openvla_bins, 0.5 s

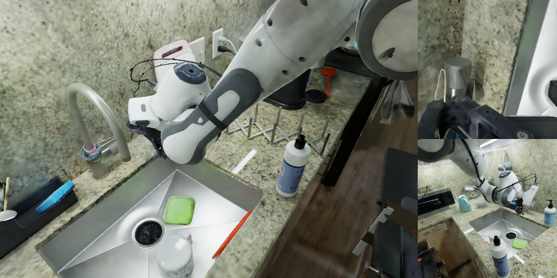R -197 24 792, -47 47 75, 74 67 5, 87. Camera 795, 0 -76 -65

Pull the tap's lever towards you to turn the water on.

172 139 105 128 128 128 254
